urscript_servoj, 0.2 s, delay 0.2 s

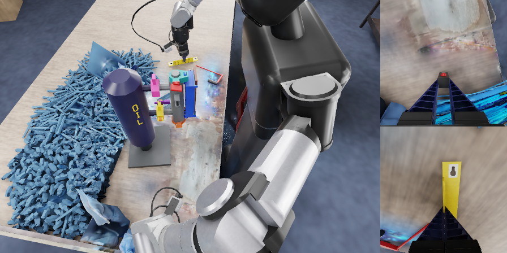R joints -61 -86 100 -72 65 -44 66, 266 -540 22, 0 0 -100, 25 -97 0, 3. L joints 96 150 55 -71 -32 -48 41, 336 360 39, -16 -30 -94, -89 45 1, 23. Camera 278 469 887, -3 -53 -85, -100 5 0
servoj([-1.0622, -1.4987, 1.7526, -1.2640, 1.1281, -0.7681, 1.1583]) # right
rq_move(248) # right
servoj([1.6690, 2.6136, 0.9652, -1.2321, -0.5559, -0.8411, 0.7092]) # left
rq_move(197) # left

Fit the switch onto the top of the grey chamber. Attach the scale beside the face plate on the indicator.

servoj([-1.0868, -1.5499, 1.7370, -1.2985, 1.1133, -0.8091, 1.1315]) # right
rq_move(255) # right
servoj([1.6043, 2.5330, 0.9505, -1.3332, -0.5873, -0.8254, 0.6889]) # left
rq_move(255) # left
